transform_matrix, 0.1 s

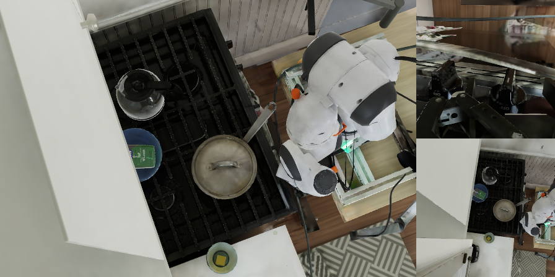R 202 78 -48, 4 -28 -96, -2 96 -28, 82. Camera 559 264 1640, -9 -23 -97, -93 37 0
matrix: -0.999 -0.024 0.039 0.202 -0.034 0.960 -0.278 0.078 -0.031 -0.279 -0.960 -0.048; gripper: 0.082

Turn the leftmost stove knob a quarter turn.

matrix: -1.000 -0.010 0.015 0.201 -0.012 0.984 -0.178 0.079 -0.013 -0.178 -0.984 -0.061
